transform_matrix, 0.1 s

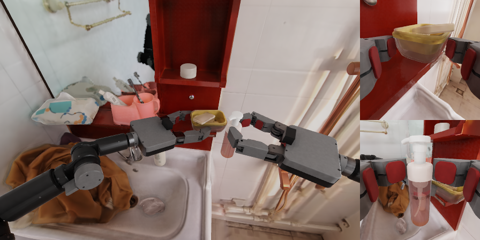R 470 -158 136, 53 85 1, 85 -53 -2, 13. L 607 -84 30, 52 -84 -18, -85 -52 -5, 91. Base. Camera 75 -1 475, 78 -1 -63, -1 -100 0
right matrix: 0.017 0.847 0.532 0.470 -0.017 -0.532 0.847 -0.158 1.000 -0.024 0.005 0.136; gripper: 0.013
left matrix: 0.054 -0.855 0.516 0.607 -0.177 -0.517 -0.838 -0.084 0.983 -0.046 -0.179 0.030; gripper: 0.091
base: 0.000 0.000 0.000

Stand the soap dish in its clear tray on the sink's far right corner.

right matrix: 0.017 0.847 0.531 0.470 -0.017 -0.531 0.847 -0.158 1.000 -0.023 0.006 0.136; gripper: 0.001
left matrix: 0.058 -0.833 0.551 0.604 -0.173 -0.552 -0.816 -0.083 0.983 -0.048 -0.176 0.030; gripper: 0.090
